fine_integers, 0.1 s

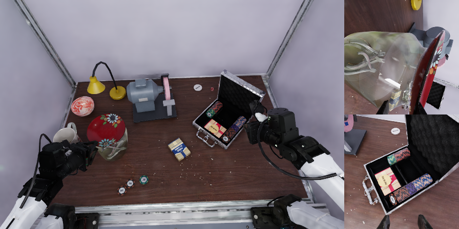R 297 -299 212, 73 20 -66, 27 -96 0, 35. L 256 312 158, 77 -38 -51, 47 -21 86, 32. Camera -90 -2 882, 56 0 -83, -3 -100 -2
29712,-29891,21239,-27412,-3723,-12441,3525,25634,31152,15783,18375,11620,6406,3157

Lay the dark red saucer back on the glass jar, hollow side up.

29691,-29894,21241,-27423,-3744,-12434,3618,22582,32041,17856,18627,11458,6160,3224
